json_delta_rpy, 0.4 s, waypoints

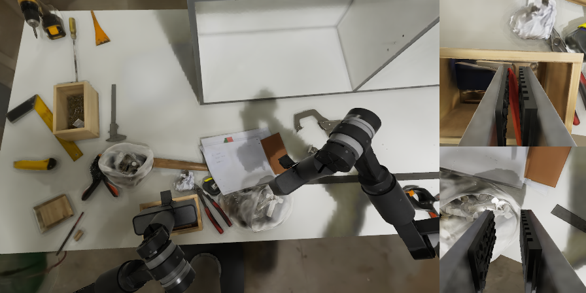R 464 -260 193, 0 0 -100, 51 -86 1, 17. L 394 64 139, 24 4 -97, 20 -98 1, 7. Camera 381 -52 870, 25 -3 -97, -1 -100 3

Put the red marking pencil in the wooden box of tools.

{"right": {"position": {"x": -0.1, "y": -0.1, "z": -0.2}, "rotation": {"roll": 0.1, "pitch": 0.1, "yaw": 0.1}, "grip": 0.20}, "left": {"position": {"x": -16.2, "y": -20.6, "z": -53.0}, "rotation": {"roll": 0.0, "pitch": 2.5, "yaw": -0.6}, "grip": 0.00}}
